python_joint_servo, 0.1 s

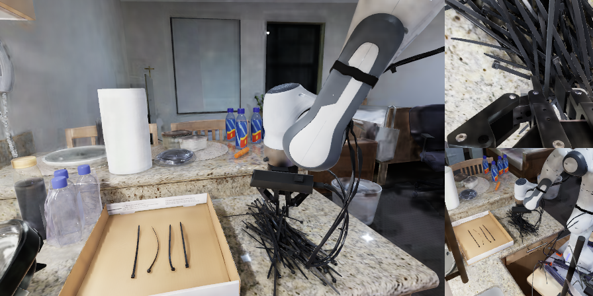R joints -1 2 4 -148 -30 157 77, 480 10 61, 18 -19 -97, 73 69 0, 20. Camera 9 422 394, 87 -43 -24, -45 -90 -2
arm.servo_j([-0.025, 0.034, 0.073, -2.578, -0.520, 2.741, 1.345])
arm.gripper.move(0.020)

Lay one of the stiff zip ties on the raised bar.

arm.servo_j([-0.024, 0.034, 0.073, -2.579, -0.531, 2.742, 1.358])
